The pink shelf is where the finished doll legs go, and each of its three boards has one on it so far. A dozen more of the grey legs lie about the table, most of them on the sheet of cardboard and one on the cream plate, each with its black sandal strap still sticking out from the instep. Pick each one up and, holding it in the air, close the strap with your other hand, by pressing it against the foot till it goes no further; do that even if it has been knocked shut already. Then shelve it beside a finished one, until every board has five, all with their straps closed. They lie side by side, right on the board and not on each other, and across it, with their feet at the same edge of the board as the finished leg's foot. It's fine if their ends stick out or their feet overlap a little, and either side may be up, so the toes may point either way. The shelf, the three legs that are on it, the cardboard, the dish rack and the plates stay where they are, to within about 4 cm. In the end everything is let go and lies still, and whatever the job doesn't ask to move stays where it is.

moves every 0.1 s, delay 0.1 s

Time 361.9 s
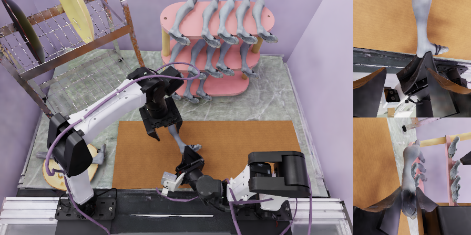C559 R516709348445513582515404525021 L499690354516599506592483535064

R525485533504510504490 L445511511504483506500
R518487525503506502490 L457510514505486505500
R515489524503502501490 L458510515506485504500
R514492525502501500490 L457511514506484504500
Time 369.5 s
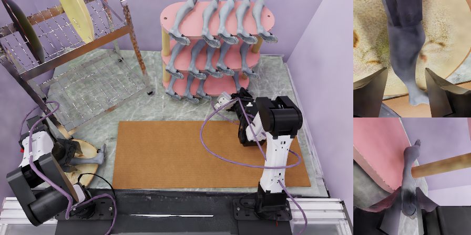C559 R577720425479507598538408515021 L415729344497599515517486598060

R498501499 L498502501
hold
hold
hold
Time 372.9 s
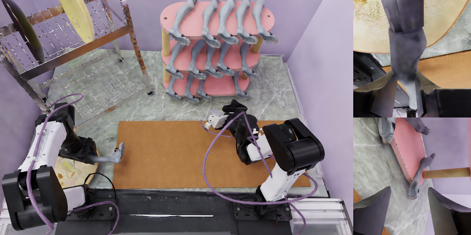C559 R560714398467523591528410533058 L434718341504600501528498596027

R484495477502497495500 L525490503494501497490
R481493474502496495500 L529488507495503497490
R476491473503494495500 L531487508495504497490
R477492470502494495506 L534486512495506497490
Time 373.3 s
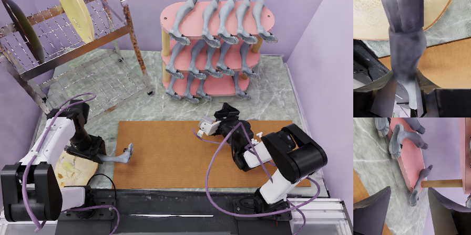C559 R551710392460519590524408531059 L442717342505600497533501594027

R478497468501495493506 L537485516496507497490
R478499466501495492500 L539484520497509497490
R487504474500497492500 L530487515497506498490
R490506474499498492500 L529487516498507499490
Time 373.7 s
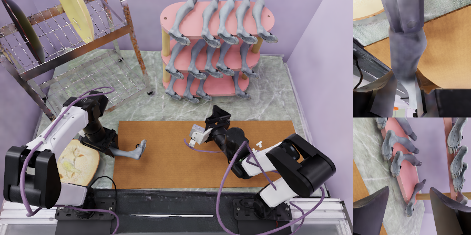C559 R539704383451513586521406527064 L453714348507600496544501590027

R490505473499498491500 L530487518498508499490
R485502468500496491500 L536485522499511500490
R489504473500496492500 L530488518499509500490
R493507474500497491500 L529489517500509500490
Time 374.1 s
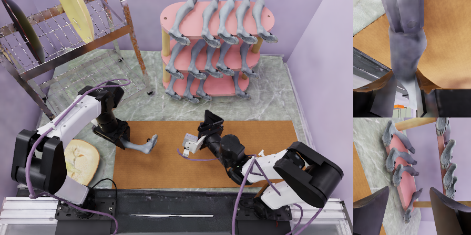C559 R531700375444511582518405525064 L463711354507600497554499584027

R494510472500498490500 L528489518500510501490
R490506467501496490500 L534488524501513501490
R493506473501497491500 L527490519501511501490
R497506476501498490500 L525492519501513502490
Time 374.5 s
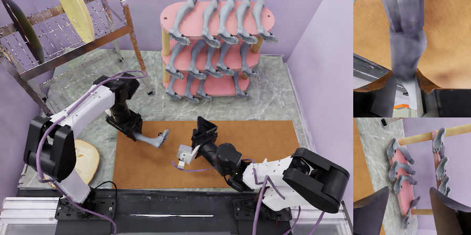C559 R524697366438509578515404523064 L473708362508600499562496578027

R498509475502498489500 L525492519502514503490
R496508472502497489500 L529491524503517503490
R494508473503496490500 L530492524504519503490
R498510480502498490500 L524494521504519504490
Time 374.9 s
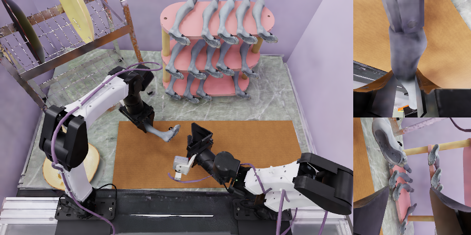C559 R518694358433507574512403520064 L483706369509600502572492569027

R500512486502499490500 L518495518503518504490
R503512491502500490500 L512496512502514504490
R503511496502501491500 L509497509502513504490
R502512500501501491500 L507497507501512504490
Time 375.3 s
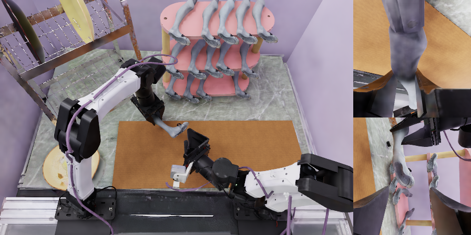C559 R516693353430507571509402519064 L490704375509599505581490557027

R501512501501501492500 L507496508502511503490
R499511502501501492500 L507497508501510503490
R498509502501501493500 L505497506501509503490
R498505502501500495500 L505498506501508503490
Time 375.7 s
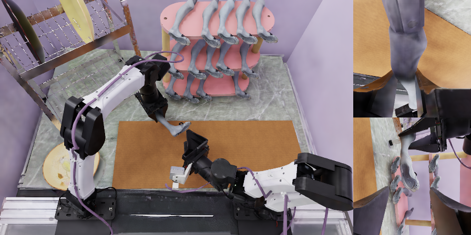C559 R515696353430510571505402518064 L492703378509599507586489550027

R497501502502500497500 L505498505501508503490
R495499502502500497500 L506498505501508503490
R495499501502500498500 L504498504501506502490
R496498501 L502499502500505502490
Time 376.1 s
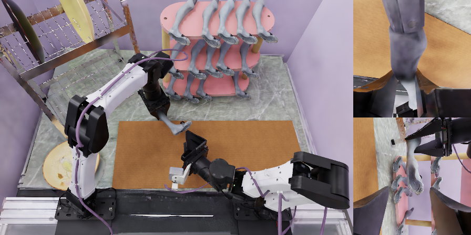C559 R515697353430511571503402518064 L494703380509599508588488545027

R497496502 L500500500500503502490
R498496502 L500500500500503502490
R498497501 L500500500500502502490
R498497501 L500500500500502502490
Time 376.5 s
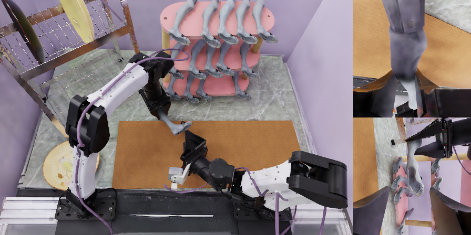C559 R514697353430511571503402518064 L495703380509599508589488543027

R498498501
hold
hold
R501502500
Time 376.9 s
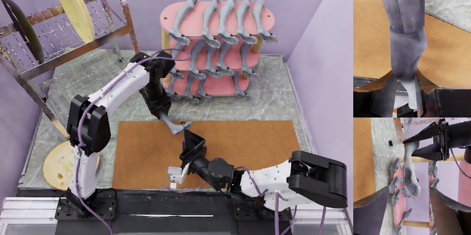C559 R514696353430510571503401517064 L495703380508599508590489542027

R501502500
R501502500
R501502500
hold
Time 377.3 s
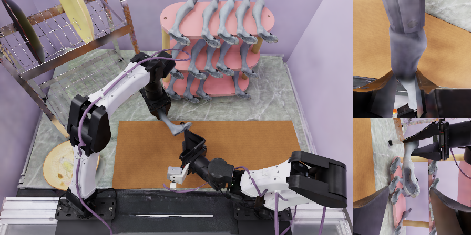C559 R514696354430510571503401516064 L494703380507599508590490542027

hold
hold
hold
hold
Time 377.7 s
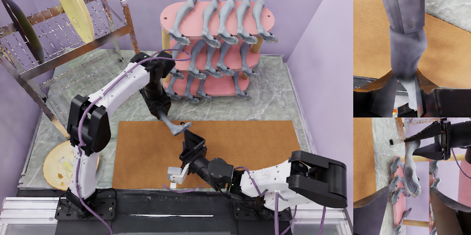C559 R514697354431511571502401517064 L494703380507599508590490542027

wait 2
R494498504502499499500
R489498508504499497500
R485499512504499497500
R485500512503498498500
R489498511
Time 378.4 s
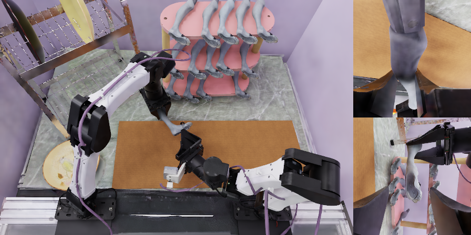C559 R511698355431513571497401515064 L494703380507599508590490542027

R491495509502498502500
R490495508502498502500
R491496509502499502500
R492496507
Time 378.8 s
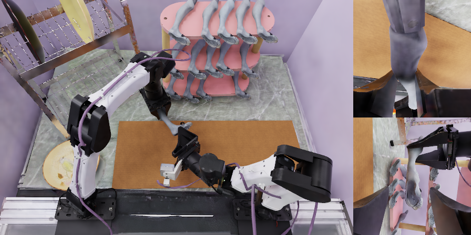C559 R509698358432514572496401515064 L494703380507599508590490542027

R493497507
R493497507
R495496507
R496496505
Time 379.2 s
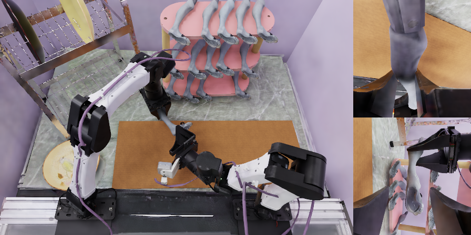C559 R507699359432514572495401514064 L494703380507599508590490542027

R498495503
R498495502
R498496502501499502460
R498496503501499502460
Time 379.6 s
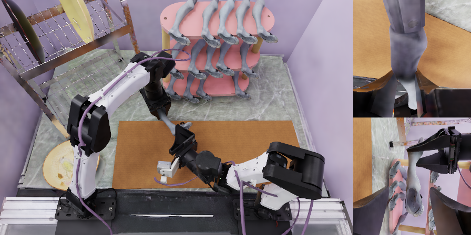C559 R507699360432513572496401514059 L494703380507599508590490542027

R498497502501499501460
R499500501500499500473
R499501500500499500476
R499500500500499500479
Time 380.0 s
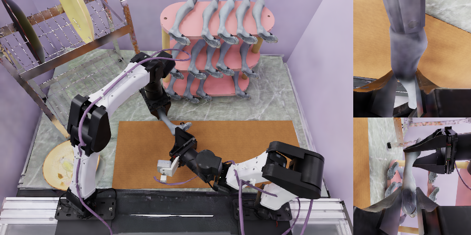C559 R507698361431512572497401513021 L494703380507599509590490542027

R499500500500499500479
R500500500500500499479
hold
hold
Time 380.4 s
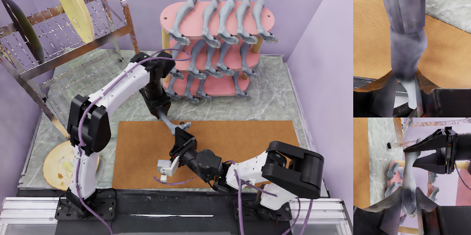C559 R507698361431512571497401513021 L494703380507599509590490542027

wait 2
L501500500499500500540
L501500499499500500540
L505500497500500499540
R500497500 L508502493500499500508
R500494500 L512503487500500500500
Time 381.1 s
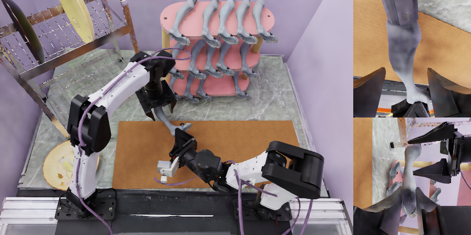C559 R507700361431515571494401514021 L495702380508599509590489542068

R500494500501500503490 L515504482
R499494500501500503490 L512504483500499500500
R499494500501500503490 L509502486
R499494500501500503490 L507499490502498499500
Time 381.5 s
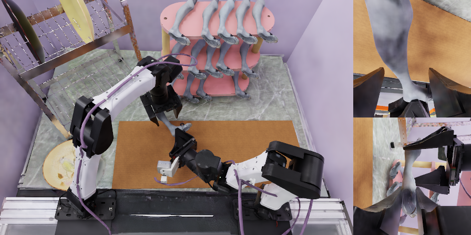C559 R507700361431515571494401514021 L500704375507600506591491540071

R499494500 L505496492503498498500
R499495500 L505494492504499498500
R499496500 L504493493504499498500
R500498500 L504493494504499498500
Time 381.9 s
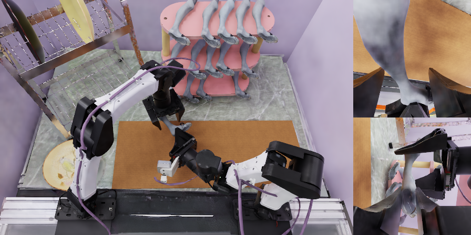C559 R507699361431513571496401514020 L502705372508600506591491540071

L504494493503500498500
L502495493
L501495495
L500494498503499499500
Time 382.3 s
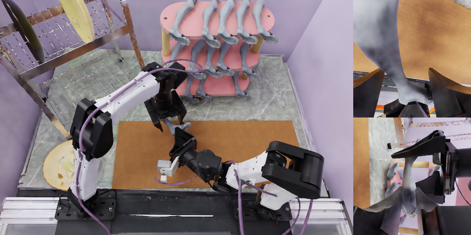C559 R507698361431512571497401513020 L503705371508599506592490539071

L499494499503499499500
L499494499503499499500
L499494499503499499500
L499495499503499499500
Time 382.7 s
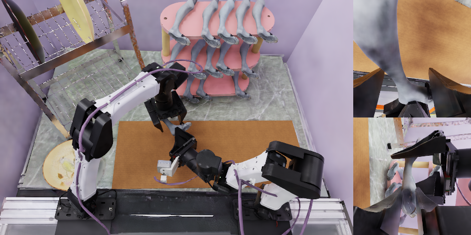C559 R507698361431512571497401513020 L503704370508599506591490539071

L499497500
hold
L499502502
L499503501
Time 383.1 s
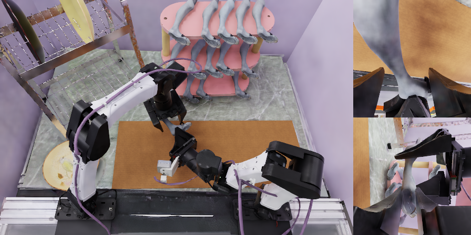C559 R507698361431512571497401513020 L503703370510599508591487540071

L499502501
L499502501
L499502500
L499502500
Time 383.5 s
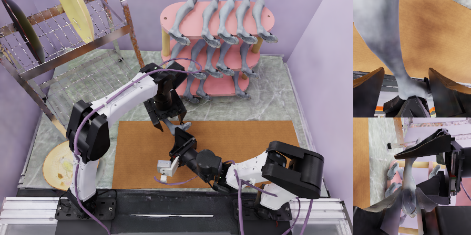C559 R506698361431512571497401513020 L503703370510599509591487540071

hold
L500503497
L499505494
L500506492
L500503492
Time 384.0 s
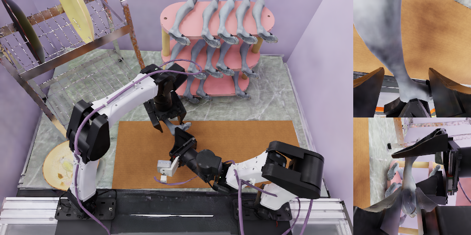C559 R506698361431512571497401513020 L503705370508599509591489540071

L502498489
L503496487
L504495486
L503496488498502498500
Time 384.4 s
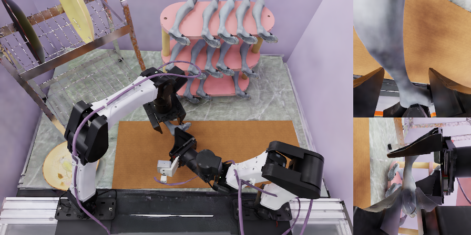C559 R506698360430512571497401514020 L502706369508599512590488541071

L503497488497502499500
L502498489496502499500
L502498490496502499500
L501498491497502499500
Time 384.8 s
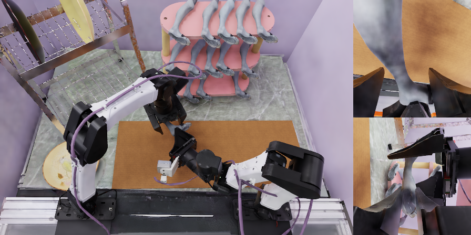C559 R506698360430512571497401514020 L503705368508599512591487540071

L500498492497501499500
L499498494
L499498495
L499498495
L499499495
L499499495
L499499495
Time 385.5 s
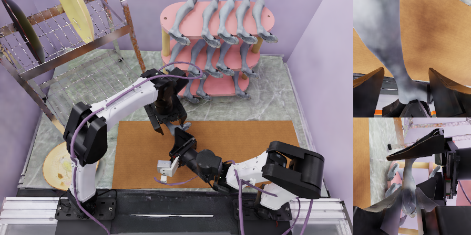C559 R506698360430512571497401514020 L504705368509599511591487540071

L499499495
L499499496
L499500496
L499500496
L499500496
L499500496
L499500496
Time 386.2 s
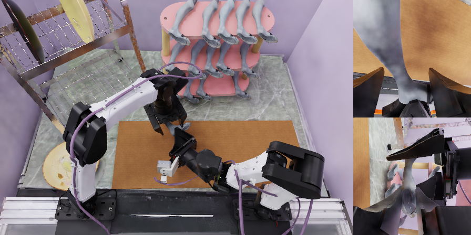C559 R506698360430512570497401513020 L503705367509599511590487541071

L499500497
R502503499 L498488499500501500500
R503506498499502499490 L496477500501501499500
R511517491498505499490 L494463502503501498500
R520529486496509498490 L493452506505502497500
R521531488495510497490 L495459509506502496500
R528529503495514500490 L486468515509502499500
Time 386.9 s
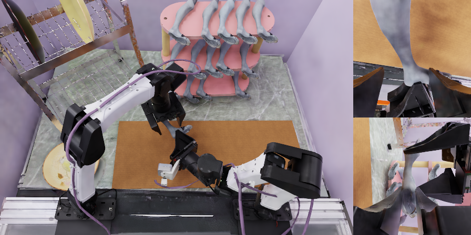C559 R508700358432512572497401514020 L502696364511599507591487539071

R531517517496516505490 L478480519511503502500
R530513520497516507490 L476486524513503503500
R531508529497515507490 L475489527514503504495
R526502533498513508490 L474495526515503505495
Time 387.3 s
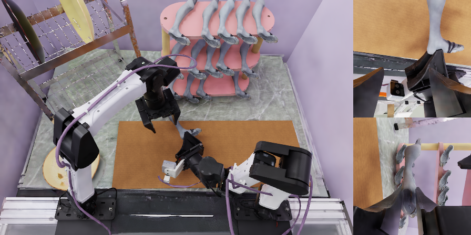C559 R516705362443513581501401517020 L497689361513599506593485534071

R525499537498512508490 L472501524514504506500
R514501526498507506490 L476505526513502506500
R509502525498504506490 L476503528514502506500
R506500528499503507490 L475502528515503506500
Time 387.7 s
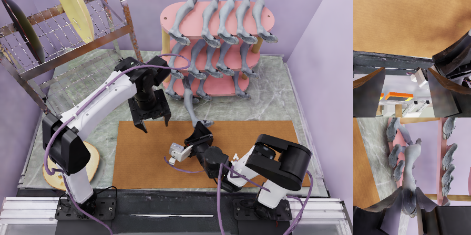C559 R527705372457511590509402516020 L490687359512599507595487528067

R510499537499505508490 L471503526515503507500
R506498530500503507490 L477502528515502506500
R505498528500502507490 L476501529516502505500
R505499529500502507490 L475502529516502506500
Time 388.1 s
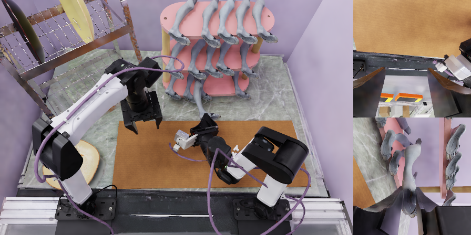C559 R534706382466510594514402516020 L483687357510599508597489522067

R510500536500504508490 L470503527517503506500
R506499530500503507490 L476501530517501505500
R506500529500502507490 L476501530517502505500
R506501530500501507490 L475503531517503505500
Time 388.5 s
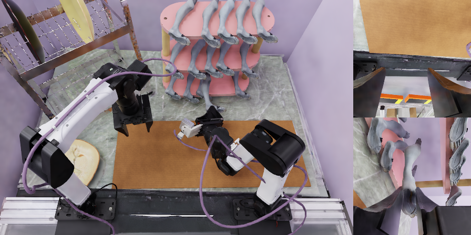C559 R541706391474509596519403514020 L475687355508599511598490517067

R511502538500503508490 L470505529517503506500
R508502531500502507490 L475504531516502505500
R508503530500502507490 L474502531517502505500
R508504530499502507490 L472503530517503505500
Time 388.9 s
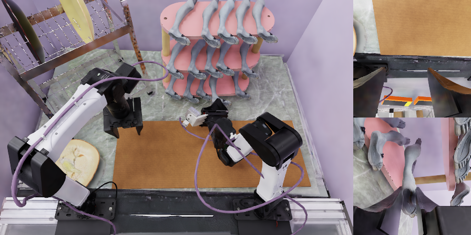C559 R547707401481508598525404513020 L468687353508599513599490511067

R511506535499503507490 L468506527517503506500
R509506530499502506490 L473503529517502506500
R507509525498501505490 L476502530517502505500
R503512521497500504490 L479503532516502505500
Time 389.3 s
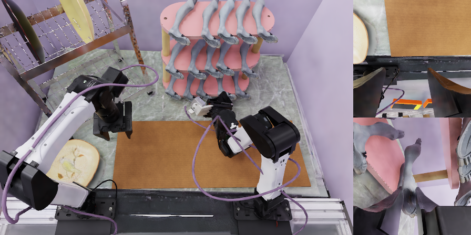C559 R554707409489506599531405509020 L460688350508598517599490506067

R502512520497499504490 L478504531515501506500
R502512519497499504490 L481503531515500505500
R500512516497499503490 L484501531514500505500
R498511514497498503490 L486501532514499505500
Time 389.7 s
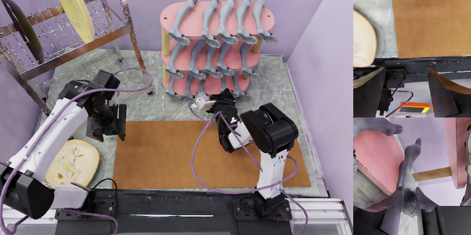C559 R558708414492506600534406508020 L455690349508598520600491501067

R496510512497498503490 L487501532513498505500
R497509511497498503490 L487501532513498505500
R497509512497498502490 L487501532513498504500
R497510512497498502490 L487500532513497504500
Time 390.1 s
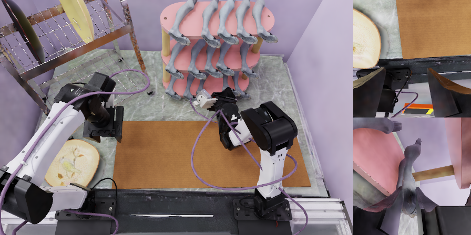C559 R560709417494506600536407508020 L453690349508597521600492498067

R495510510497498502490 L489500532513497504500
R494510508497497502490 L492499533512497504500
R493509506497497501490 L493499533512496504500
R492508505498497501490 L494499534511496504500
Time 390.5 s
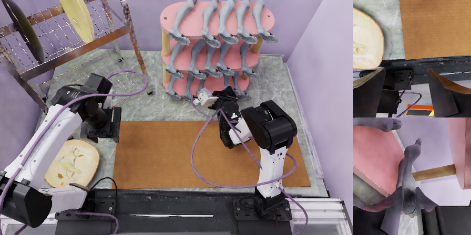C559 R561710418495507600536407508020 L451690348508597523600492497067

R492507505498497501490 L494499534511496504500
R492507505498497501490 L494499534511495504500
R493505504498497501490 L495499532511496503500
R495504502 L497499528510497503500
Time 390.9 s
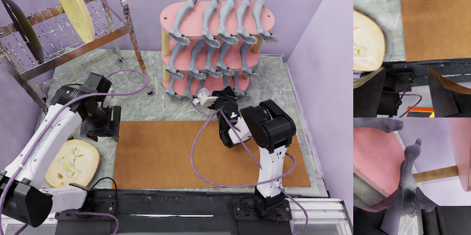C559 R560711419494508600537407509020 L451691350507597525600493498067

R497502501 L499498522509498502500
R498501500 L500497516507499501500
L501497510504499500500
L501498505
